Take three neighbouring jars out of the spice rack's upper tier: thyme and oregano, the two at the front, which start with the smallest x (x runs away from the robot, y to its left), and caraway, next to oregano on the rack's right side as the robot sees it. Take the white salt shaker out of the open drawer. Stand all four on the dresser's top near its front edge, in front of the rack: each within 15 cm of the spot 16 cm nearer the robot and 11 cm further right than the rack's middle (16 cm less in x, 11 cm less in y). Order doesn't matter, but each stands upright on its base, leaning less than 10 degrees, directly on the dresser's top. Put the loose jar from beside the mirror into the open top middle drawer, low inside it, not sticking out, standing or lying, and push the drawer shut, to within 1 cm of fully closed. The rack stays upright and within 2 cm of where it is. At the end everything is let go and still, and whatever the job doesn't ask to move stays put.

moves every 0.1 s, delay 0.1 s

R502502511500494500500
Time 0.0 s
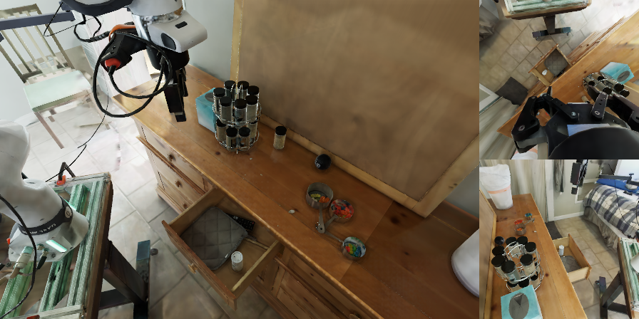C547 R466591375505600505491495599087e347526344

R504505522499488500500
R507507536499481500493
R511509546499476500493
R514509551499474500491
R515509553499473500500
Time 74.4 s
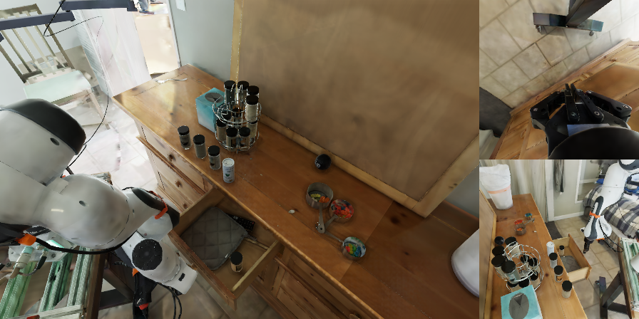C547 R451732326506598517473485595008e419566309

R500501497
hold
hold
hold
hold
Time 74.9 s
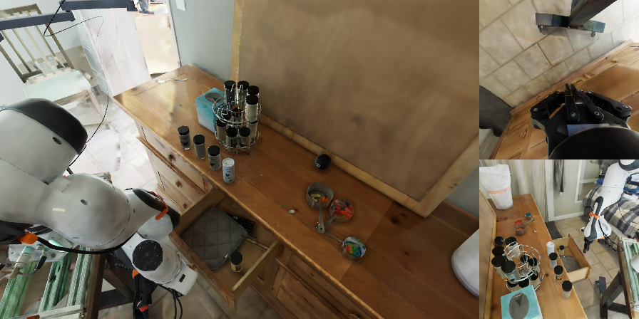C547 R451733325506598516472486595008e419566310

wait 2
R506500507502501500500
R513499515504501498500
R522499525506501496500
R528500532508501495500
R532500536510502494500
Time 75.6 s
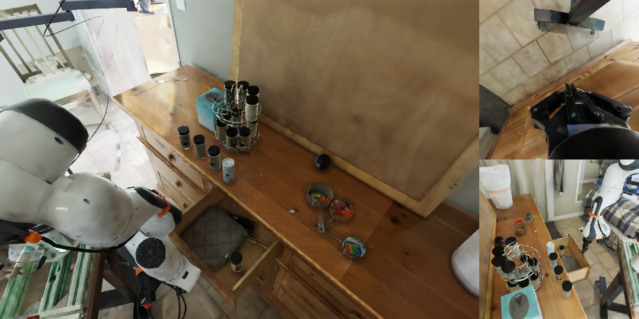C547 R454732328508598518471485594008e420567309

R536500539511502493500
R543500546513502492500
R547500550513502491500
R549499553513502491500
R550499553513503491500
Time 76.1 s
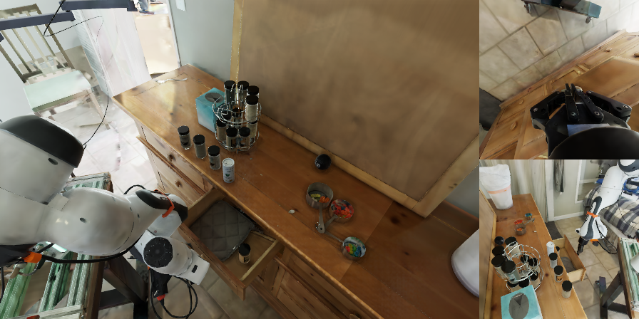C547 R463732338514595528469477592008e419572304

R542499544511503493500
R541499543511503492500
R541499543511503492500
R544498546512503491500
R539497540511504492500
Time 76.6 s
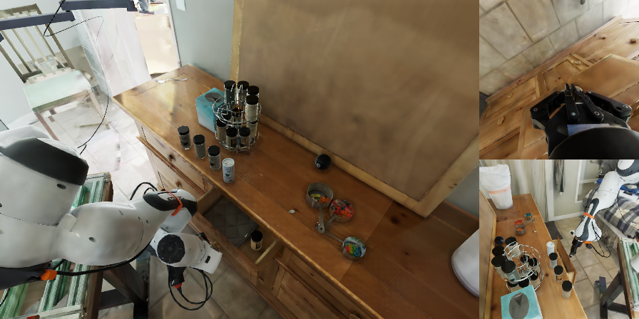C547 R475733352521590539467469589008e420581300

R541496542511504492500
R543495543511504492500
R547494545512504491500
R542493539510504492500
R543492540508504493500
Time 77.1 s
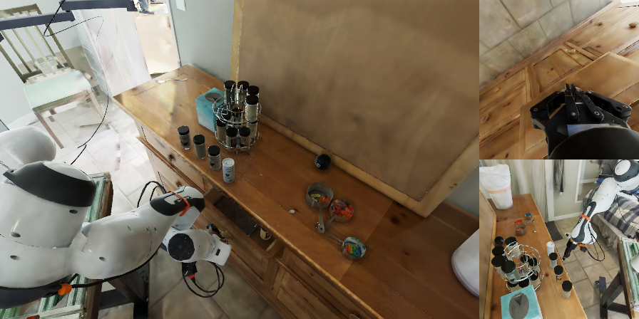C547 R486733363527584548465463586008e422590298

R542492539506504495500
R540492537504504496500
R539492536503503497500
R536492532502503498500
R532492528502503498500
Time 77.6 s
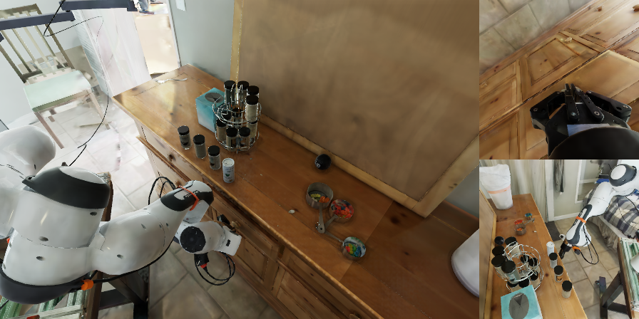C547 R495733373529581550464461585008e425595301

R526492522502503499500
R522492518502504499500
R520492516503504500500
R519492515503504500500
R520492516503503499500
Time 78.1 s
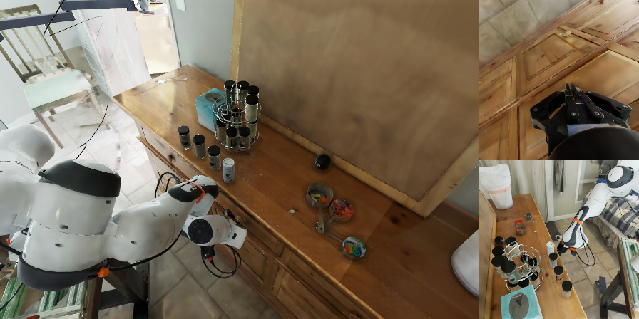C547 R498733377530581550464461585008e428596305

R522492518502503499500
R524491520502503499500
R524491521502503499500
R524490521503503499500
R524489520503503499500
R524488520503503498500
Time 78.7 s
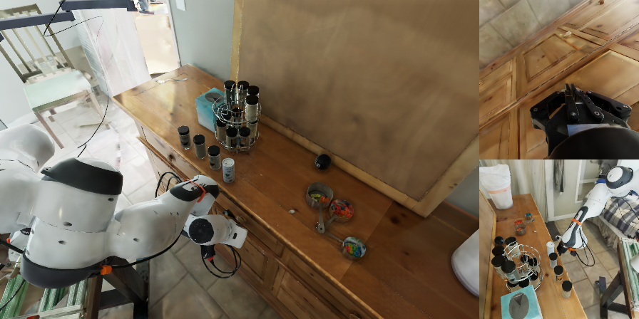C547 R498734377530582549464461585008e429596306

R524488520503503498500
R524488520503502498500
R524488520503502498500
R524488520503502498500
R524488520503502498500
R512485508503502498500
R500483496503502498500
R486476480503502498528
R472469465503502498528
R465467457502502499540
R462465456501501499540
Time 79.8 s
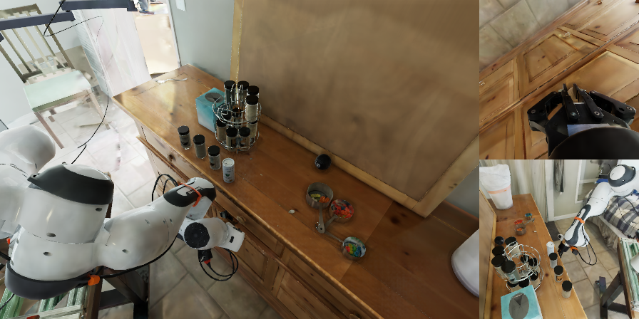C547 R495731372531580551465460585025e425595300

R468467467500500499540
R475471477500500499540
R484477489499499499539
R490482496499499499531
R495485499499499499521
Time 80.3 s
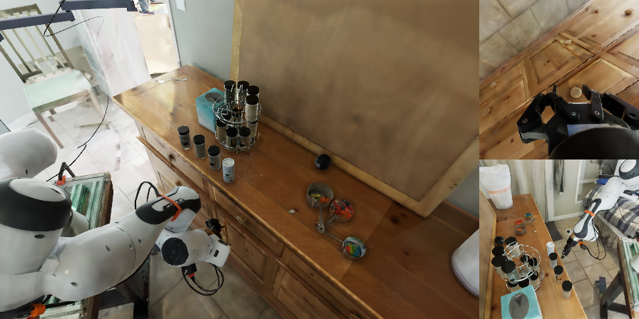C547 R486725361532580551467459585070e414589290

R498487499499499499513
R499488498
R500488497
R499489497
R499492497
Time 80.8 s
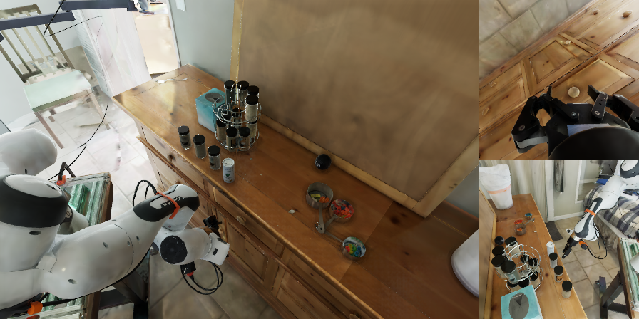C547 R486723362532580551465460585086e414587290

R499496498
hold
hold
hold
R502501501
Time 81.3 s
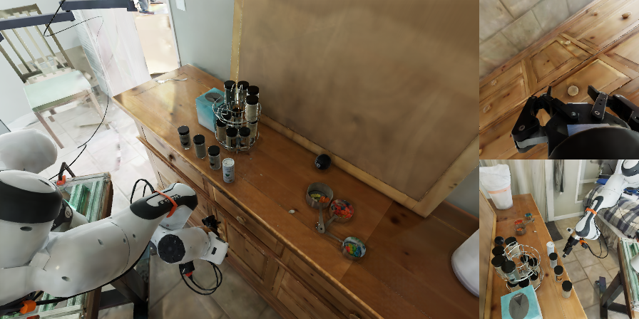C547 R485721361532580551465460585086e413585290

R502501501
R502501501
R502501501
R502501501
R501501501
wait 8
R502501499
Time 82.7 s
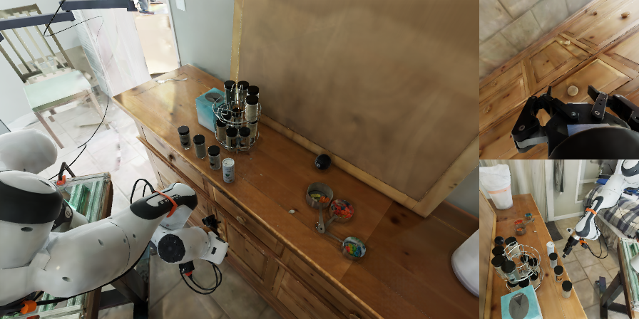C547 R485722361532580551466460585086e413585290

hold
hold
hold
hold
hold
hold
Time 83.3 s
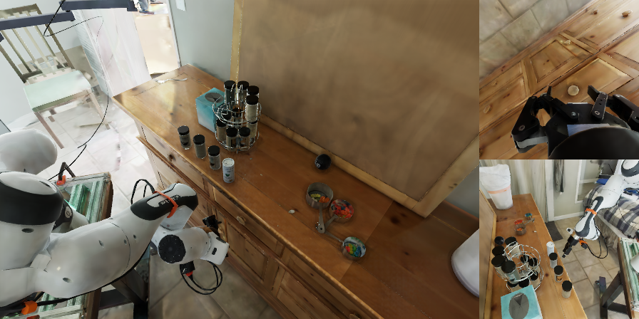C547 R485722361532580551466460585086e413585290

hold
hold
hold
hold
hold
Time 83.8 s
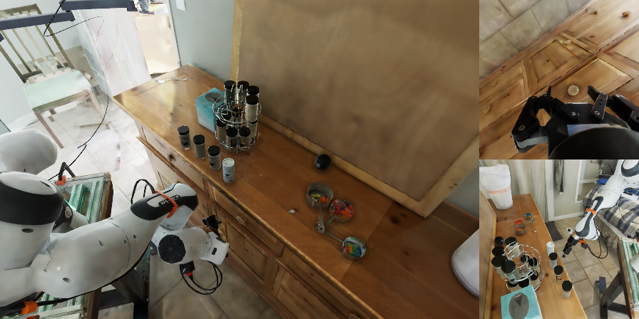C547 R485722361532580551466460585086e413585290

hold
hold
hold
hold
hold
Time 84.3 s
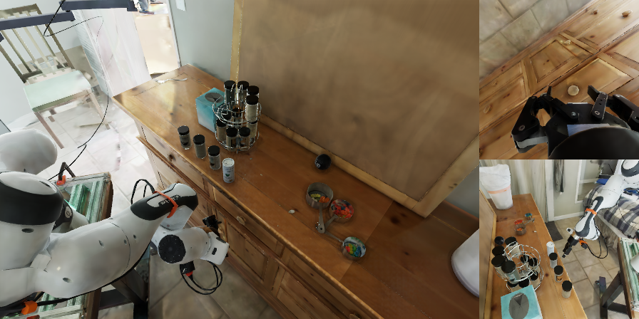C547 R485722361532580551466460585086e413585290

done
